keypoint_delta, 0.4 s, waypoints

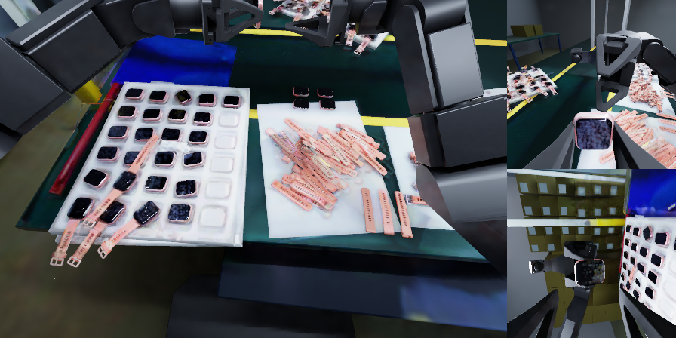R 66 189 429, -98 12 15, 13 99 1, 62. L 1 195 430, 97 12 22, 22 0 -97, 36. Base. Camera 464, 0 86 51, 100 0 0

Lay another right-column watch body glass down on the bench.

R494502501507469497489479497 L502506498500476515503478494 B500500500
